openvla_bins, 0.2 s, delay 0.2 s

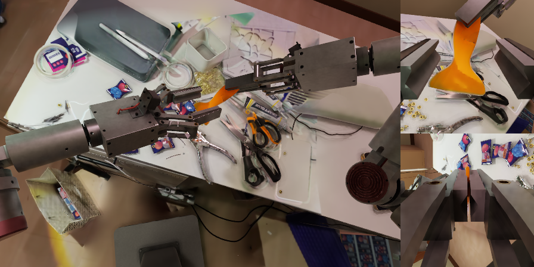R 68 -94 477, -85 7 53, 53 25 81, 2. L 11 -60 467, 83 -28 48, 53 66 -53, 53. Camera 640, 16 -26 -95

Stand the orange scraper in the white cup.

128 128 128 128 128 128 0 126 128 127 128 128 128 168
